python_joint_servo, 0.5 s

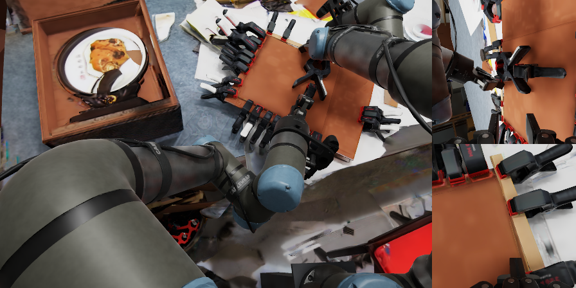R joints -92 -127 -91 -34 117 -46, 733 -348 63, 31 44 -84, 75 -66 -7, 0. L joints -138 -123 -113 29 113 86, 447 -252 175, 82 -38 -43, -34 28 -90, 31. Camera 82 -17 768, 41 -3 -91, -4 -100 2
right.servo_j([-1.610, -2.225, -1.592, -0.588, 2.040, -0.801])
right.gripper.move(0.000)
left.servo_j([-2.417, -2.145, -1.980, 0.514, 1.966, 1.493])
left.gripper.move(0.031)

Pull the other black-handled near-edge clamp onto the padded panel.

right.servo_j([-1.610, -2.227, -1.593, -0.592, 2.037, -0.801])
left.servo_j([-2.269, -1.959, -2.206, 0.694, 1.750, 1.641])
left.gripper.move(0.030)
